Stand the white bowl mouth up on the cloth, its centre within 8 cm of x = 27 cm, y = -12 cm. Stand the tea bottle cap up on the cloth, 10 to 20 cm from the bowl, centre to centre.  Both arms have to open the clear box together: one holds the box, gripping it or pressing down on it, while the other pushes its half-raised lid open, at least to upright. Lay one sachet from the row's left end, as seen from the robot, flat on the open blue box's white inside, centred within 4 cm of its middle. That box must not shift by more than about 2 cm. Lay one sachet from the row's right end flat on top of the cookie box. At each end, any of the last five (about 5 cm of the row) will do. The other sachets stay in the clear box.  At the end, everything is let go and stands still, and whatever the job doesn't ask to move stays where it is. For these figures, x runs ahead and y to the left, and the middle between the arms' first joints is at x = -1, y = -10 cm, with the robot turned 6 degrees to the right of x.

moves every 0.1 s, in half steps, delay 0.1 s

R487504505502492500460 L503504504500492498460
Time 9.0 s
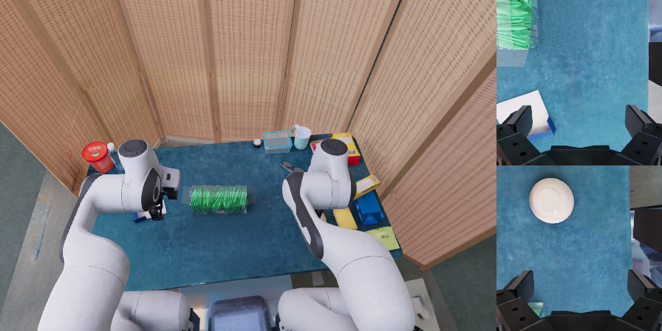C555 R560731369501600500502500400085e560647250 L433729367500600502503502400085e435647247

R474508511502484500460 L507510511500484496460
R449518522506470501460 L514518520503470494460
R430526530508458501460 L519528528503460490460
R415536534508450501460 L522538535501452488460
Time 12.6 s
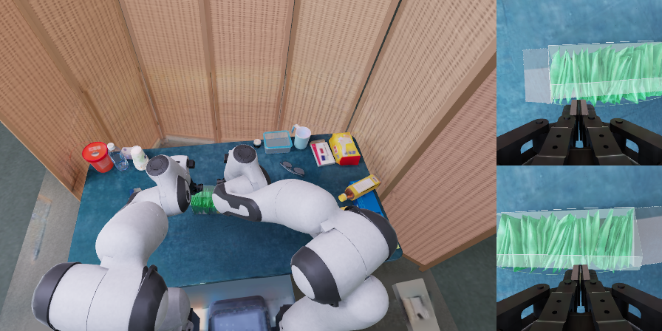C555 R489755398484597519599516502001e551640298 L452755396514595527599487495001e442639277

R489508505 L498510500
R489508505 L498508500
R494506503 L498504500
R496504503
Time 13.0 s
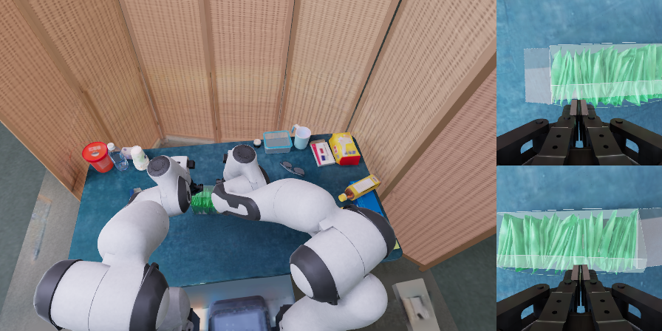C555 R487756399483597519599517503001e550640299 L452756396514595527599487496001e442639278

hold
hold
hold
hold
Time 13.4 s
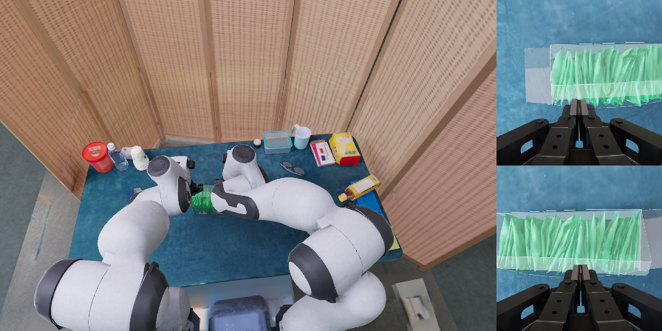C555 R487756399483597519599517503001e550641300 L452756396513595527599487496001e442639279

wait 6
R505514493 L502504498
R508528485 L502510496
R513556475500498500499 L505520495
R518580466 L507528493
R518574470 L509526495
R518580468 L511532495498500498499
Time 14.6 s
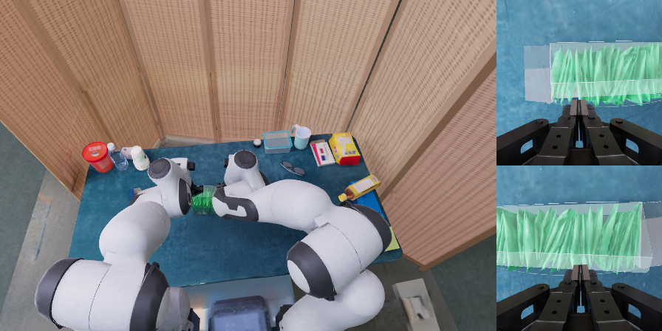C555 R489764396483597518598517504001e549641302 L452758395513595528599487497001e442639279

R518582468500496500499 L512534497
R513564473 L512530499
R508558483 L514534498
R503550492 L516536498
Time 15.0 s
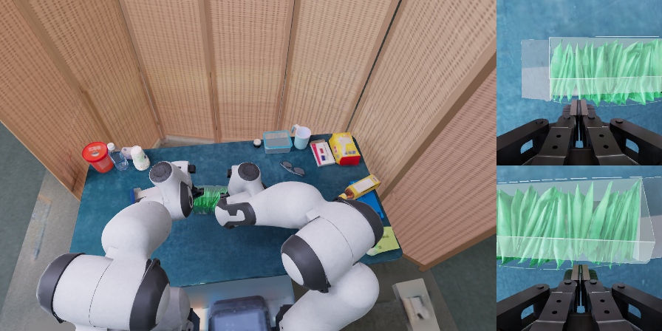C555 R491774393483597518598517505001e546642305 L452762394513595528599487498001e442639281

R500542498 L517540496
R498538498 L519544494500502500499
R497534496 L517546494
R495530493 L519546494
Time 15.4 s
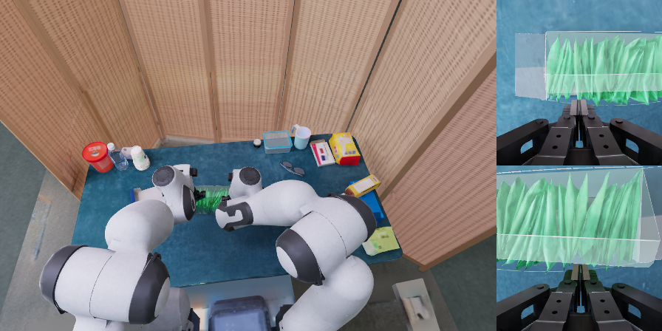C555 R492779393483597518598517505001e544643309 L454766393513595528599487499001e442639285

R495522493 L519546494
R497514494 L517544496
R497512494 L515532512
R497512494 L511518526
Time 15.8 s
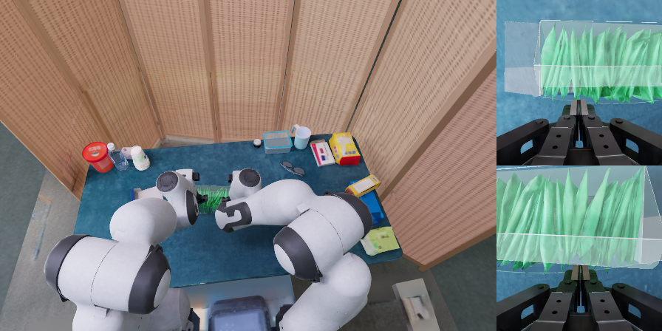C555 R491780393482597518598517506001e543644310 L455771392513595528599487500001e441639289

R497512494 L509496545
R497512494 L508476563
R499512492 L505460579
R501512492 L502454585
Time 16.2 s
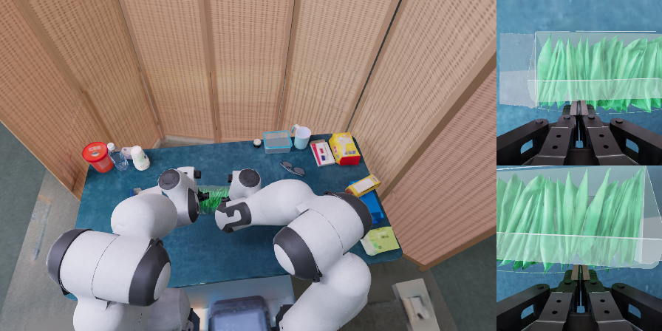C555 R491780393482597519598517506001e543644310 L456770397513595530599487498001e441640292

R503512492 L500468564494500499499
R503512492 L500476570492500499499
R503512492 L499482576492502499499
R503512492 L501492563492502499499
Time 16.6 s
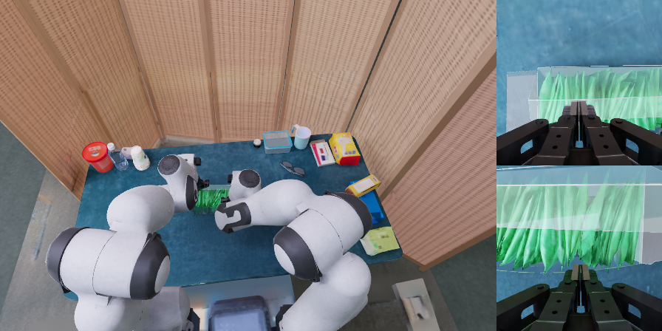C555 R491780393482596519598517506001e543644310 L456763407512594531599487499001e440640294

R503512492 L499500576492502499499
R503512492 L498508586492502499499
R503512492 L498510570492502499499
R503512492 L496522580492502499499
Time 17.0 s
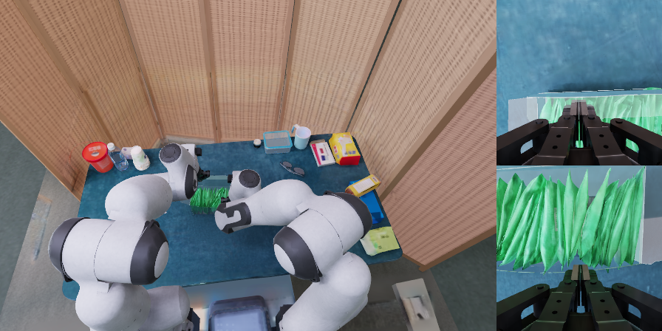C555 R491780393482596519598517506001e543644310 L456760417513594531599487498001e438641302

R503512492 L494530586492502499499
R503512492 L494528570492502501499
R503512492 L492524549492502501499
R503512492 L492520529492500501499
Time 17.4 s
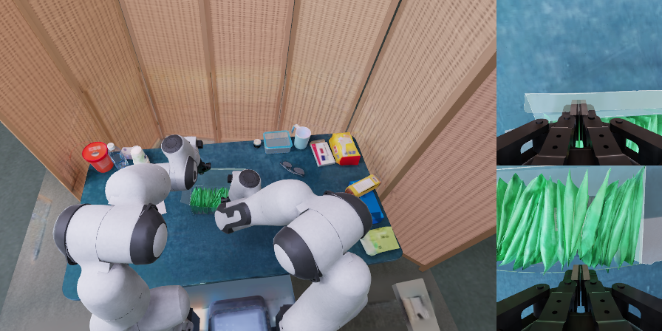C555 R491780393482596519598517506001e543644310 L456763426514594530599486498001e435643310

R503512492 L491514495486502500499
R503512492 L488510468480502500499
R503512492 L483508440470502498499
R503512492 L479504425466502498499
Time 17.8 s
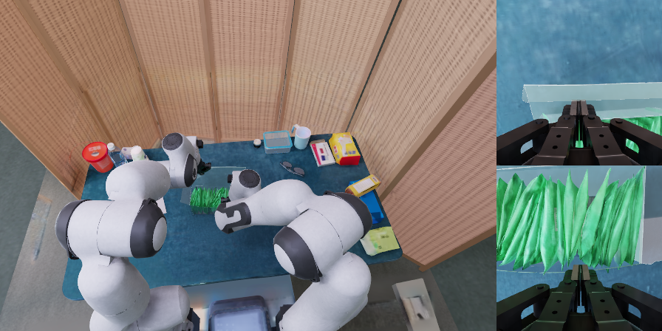C555 R491780393482596519598517506001e543644310 L456766423515596523599485500001e435644311

R503512492 L477498421466504498499
R503512492 L481494439476504497499
R503512492 L486504450480504498499
R503512492 L489518456484504498499
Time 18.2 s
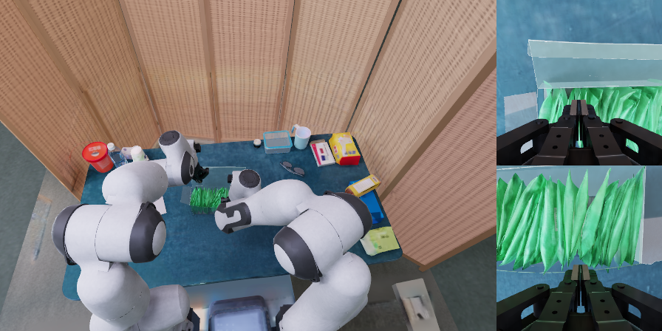C555 R491780393482596519598517506001e543644310 L455766415516598511599483502001e435643309

R503512492 L491526459486504500499
R503512492 L490528465486504498499
R503512492 L491524471488504499499
R503512492 L493522475490504499499
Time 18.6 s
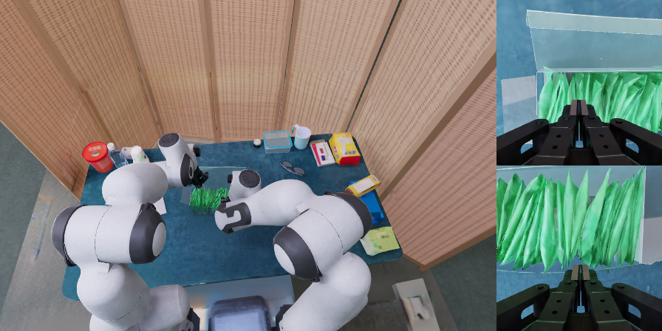C555 R491780393482596519598517506001e543644310 L455769410516598506599483503001e435643309

R503512492 L492522479490506499499
R503512492 L492522481490506499499
R503512492 L494522481490504499499
R503512492 L494520485490504499499
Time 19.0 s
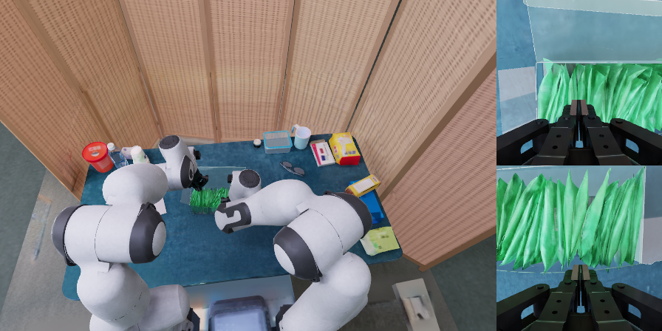C555 R491780393482596519598517506001e543644310 L455771408517599504599483503001e435643309

R503512492 L493516487492504499499
R503512492 L493512491492504499499
R503512492 L493508493494504499499
R503512492 L493506493494504499499
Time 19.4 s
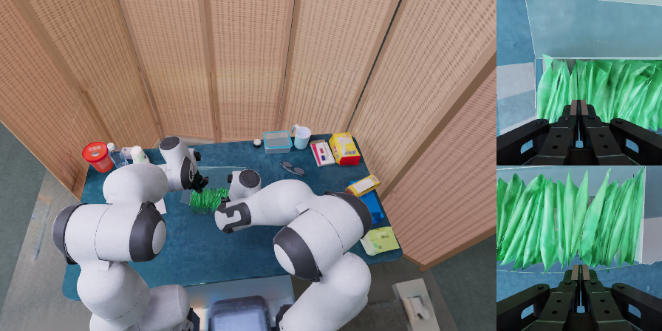C555 R491780393482596519598517506001e543644310 L455772407517599503599483503001e435643310

R503512492 L493506493494504499499
R503512492 L493506493494504499499
R503512492 L494506497496504500499
R503512492 L496504500
